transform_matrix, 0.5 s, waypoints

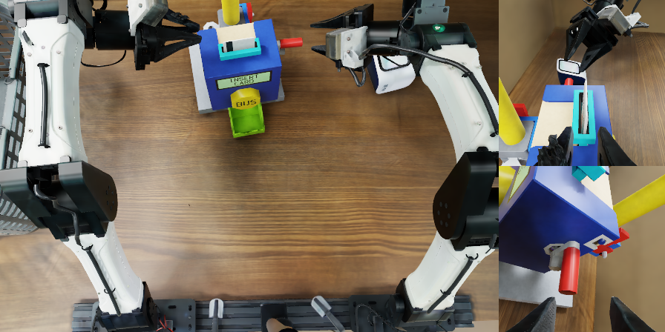R 488 -93 239, 32 85 -41, 68 10 72, 38. L 440 126 327, 15 -95 -29, -99 -15 -2, 16. Camera 44 41 903, 29 0 -96, -2 -100 0
right matrix: -0.658 0.683 0.316 0.488 0.511 0.097 0.854 -0.093 0.553 0.723 -0.413 0.239; gripper: 0.038
left matrix: 0.027 -0.989 0.146 0.440 -0.285 -0.147 -0.947 0.126 0.958 -0.016 -0.286 0.327; gripper: 0.016

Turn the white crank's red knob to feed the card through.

right matrix: -0.671 0.685 0.286 0.492 0.486 0.114 0.866 -0.084 0.560 0.720 -0.410 0.227
left matrix: 0.021 -0.988 0.151 0.440 -0.285 -0.151 -0.947 0.126 0.958 -0.023 -0.285 0.327; gripper: 0.017
